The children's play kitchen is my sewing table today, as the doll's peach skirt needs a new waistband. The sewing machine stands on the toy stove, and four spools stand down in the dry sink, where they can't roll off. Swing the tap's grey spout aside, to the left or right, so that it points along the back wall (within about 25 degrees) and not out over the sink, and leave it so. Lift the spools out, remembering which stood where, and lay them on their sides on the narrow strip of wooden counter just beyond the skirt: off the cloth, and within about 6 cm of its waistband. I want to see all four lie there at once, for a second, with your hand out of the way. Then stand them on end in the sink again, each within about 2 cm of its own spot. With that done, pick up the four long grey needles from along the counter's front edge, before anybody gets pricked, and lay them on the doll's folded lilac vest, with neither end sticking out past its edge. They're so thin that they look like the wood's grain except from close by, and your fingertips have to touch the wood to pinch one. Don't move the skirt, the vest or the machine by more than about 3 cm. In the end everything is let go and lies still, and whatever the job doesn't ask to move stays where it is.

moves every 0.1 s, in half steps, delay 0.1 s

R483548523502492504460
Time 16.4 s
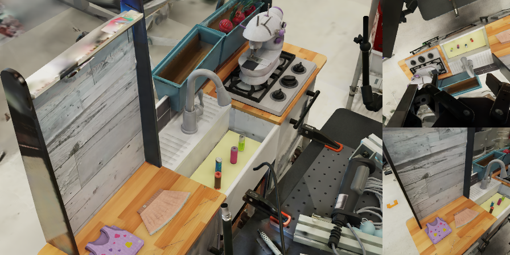C542 R547639506501599517420511441088e622543408

R464596546504486508460
R449640566503478512460
R442664577501476514460
R438670581501474514460
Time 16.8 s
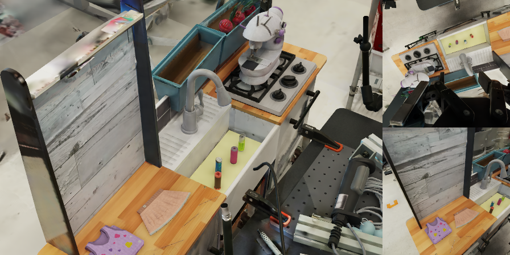C542 R543651512495598519423509436061e617544414

R436668585503474514460
R434662587503474514460
R431658593505474514462
R429656599505474514471
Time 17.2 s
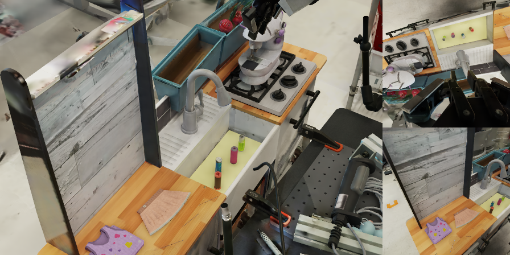C542 R535676521486597519431504427024e602549432

R427658600505472516481
R427660594505474516491
R429660589505478516500
R441650565505484512500
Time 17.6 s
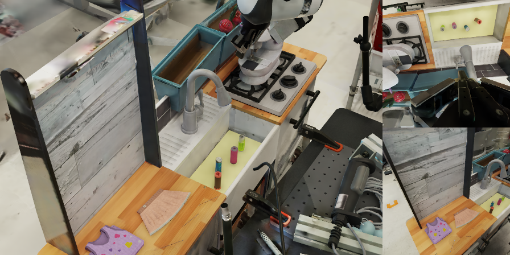C542 R527699531477596518441501419000e591562450

R450642544503490510500
R458616508504494508500
R463594482504496506500
R466554454504498506500
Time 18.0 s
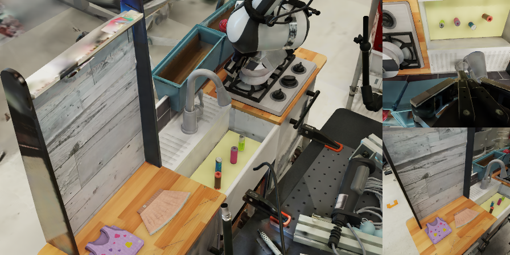C542 R523721534474595517445500416000e586577464

R469522436504498504500
R466500424
R462490414
R450484413
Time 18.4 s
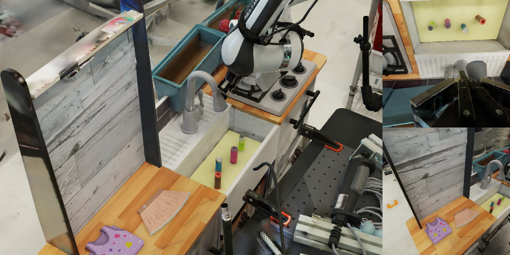C542 R518728525472594517447499415000e582581465

R442480417
R437478431
R437478445
R438480465
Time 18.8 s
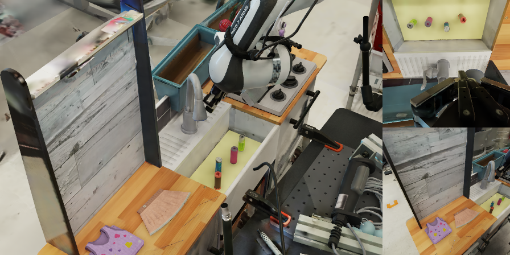C542 R508728513471594516448499415000e576581460

R437480481502506500500
R434482495
R434486501
R452492506
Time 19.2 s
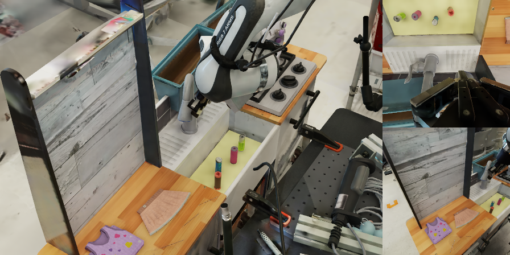C542 R499726508471594518448500415000e569581454

R470498508
R486502509
R494504510
R496502510
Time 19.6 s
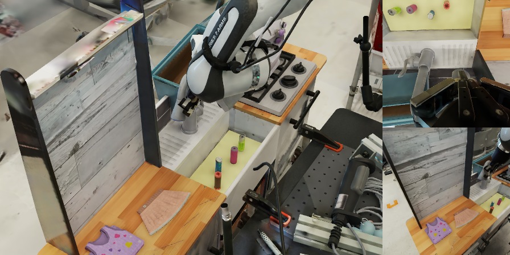C542 R495726507471594518447500415000e567581451

R494500508
R492500504
R494500500
hold
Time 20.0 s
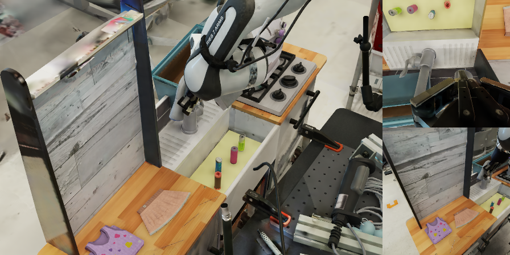C542 R494726509471594518446500416000e566582451

hold
hold
hold
hold
R531496484500508496540
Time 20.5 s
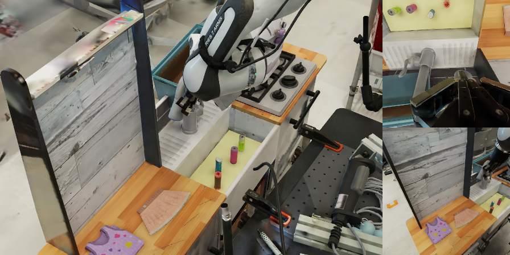C542 R494726508471594518446500416000e566582451

R560494469500514492540
R578498462499538482540
R586494460499556474540
R576490464498570468532
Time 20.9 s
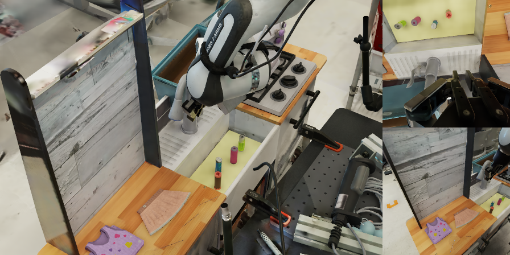C542 R501728507479596520436502423025e563581445

R562488469498576468523
R553500479494580470514
R556520495492582470505
R555544513481582473500
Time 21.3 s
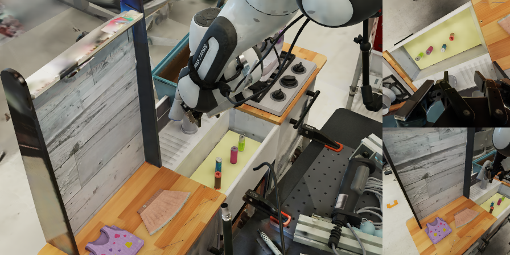C542 R508726501503598519413512452053e554581425

R553558523473580479500
R545572526461576488500
R537580528452572500500
R527586525443566511500
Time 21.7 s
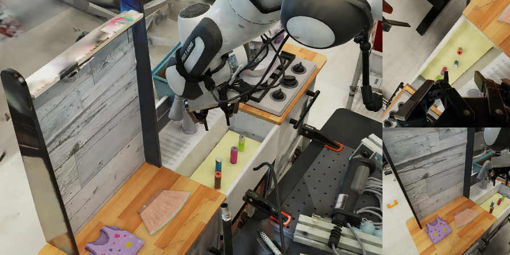C542 R515732501517598501402517487053e550588427

R517590521439562521500
R509592516434558529500
R503596514434554535500
R499608514438548537500
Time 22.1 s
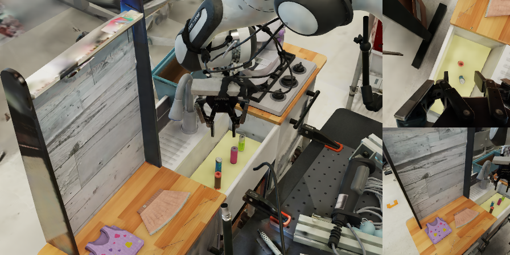C542 R519743503503594467402509517053e554599447

R497622514444544535500
R493626512461530526500
R490626507475518519500
R486590503487508511500
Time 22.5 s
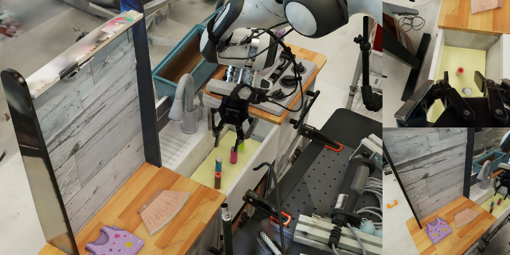C542 R521758505481582446407502537053e563614465

R482554501494502508500
R484522503496500506500
R488504505
R496498508
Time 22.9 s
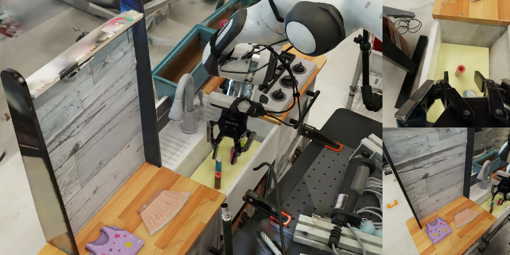C542 R519767504478580444407501537053e566625468

R502500504
R506504502
R506506500
R504504500
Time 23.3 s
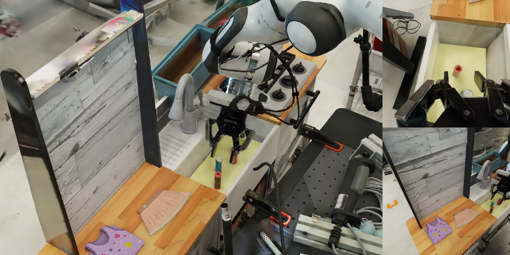C542 R518767505477579443408500538053e566626469

hold
hold
hold
hold
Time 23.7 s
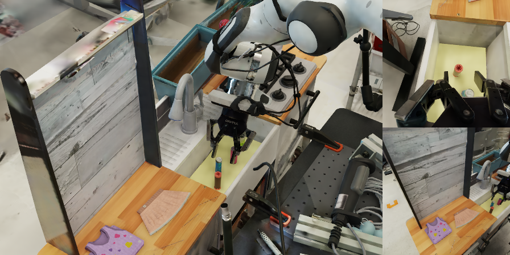C542 R519767505475578443408500539053e567626470

hold
R504500498
R506500498
R497516486
R487534473500502498500
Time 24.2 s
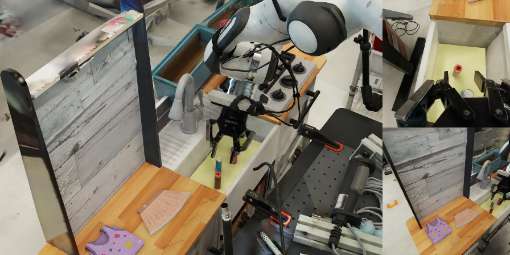C542 R518767505475578443408500539053e567627469

R484548467
R481560471
R485562485506504498500
R486558495506504498500
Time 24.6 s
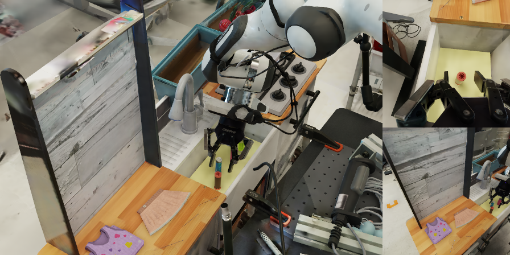C542 R517772499476577441408501538053e566630469

R490552503506504500500
R490550507506504500500
R489538511506504500500
R489528513506504500500
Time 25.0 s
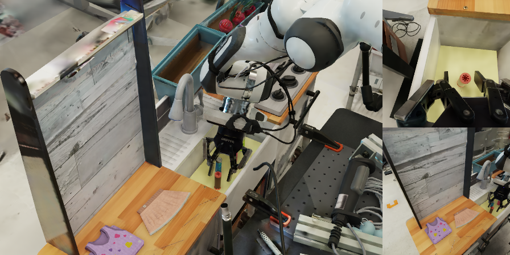C542 R517778498477577441408502538053e566635468

R489518513506504502500
R491512514506504502500
R491510512506504502500
R493508512506506500500
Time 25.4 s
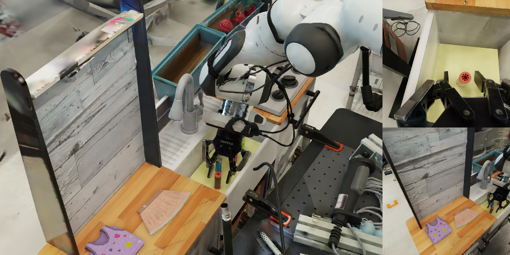C542 R516780498477578441408501538053e567637468

R494508508504504500500
R496506504
R498504502
hold
